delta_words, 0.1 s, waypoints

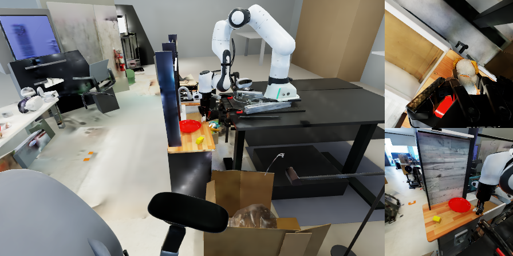R 79 672 1367, 2 100 0, 65 -1 -76, 34. Camera 701, -1 48 88, 100 3 0

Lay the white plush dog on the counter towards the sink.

R left 15 down 12 away 1 tipleft 1 close 34
